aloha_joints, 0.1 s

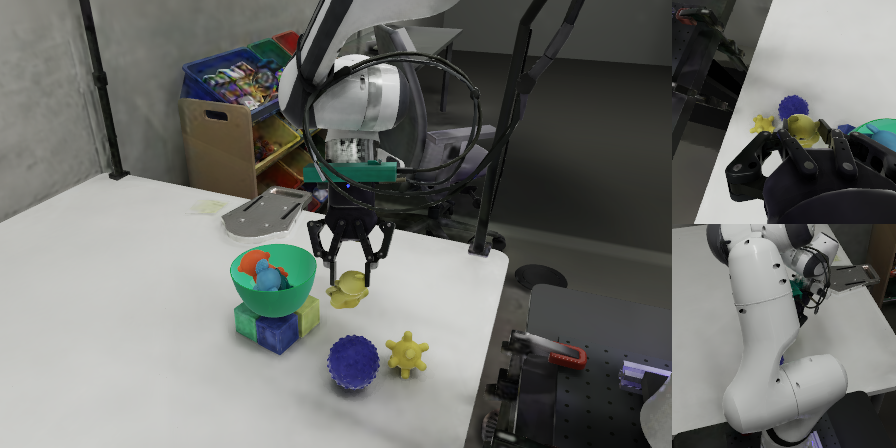R joints 8 36 -33 -116 44 113 25, 473 -124 166, -18 48 -86, 97 23 -8, 51. Camera 242 506 644, 33 -81 -49, -93 -38 0
[0.134, 0.630, -0.579, -2.027, 0.775, 1.978, 0.429, 0.58]

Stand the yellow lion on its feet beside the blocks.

[-0.095, 0.822, -0.492, -1.766, 0.793, 1.722, 0.221, 0.13]
